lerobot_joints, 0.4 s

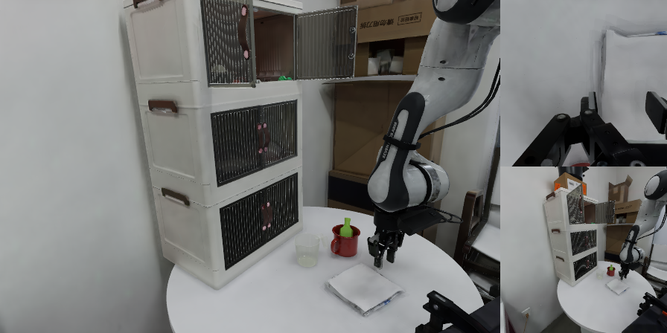R joints -23 55 2 -118 -12 172 -13, 495 -159 71, 0 1 -100, -6 100 1, 50. Camera 1 491 596, 86 -42 -29, -45 -89 -6
{"j1.pos": -23.0, "j2.pos": 55.2, "j3.pos": 2.1, "j4.pos": -117.8, "j5.pos": -11.8, "j6.pos": 172.1, "j7.pos": -13.5, "grip.pos": 58}

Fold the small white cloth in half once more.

{"j1.pos": -23.1, "j2.pos": 60.3, "j3.pos": 1.5, "j4.pos": -113.2, "j5.pos": -12.0, "j6.pos": 172.8, "j7.pos": -14.0, "grip.pos": 57}
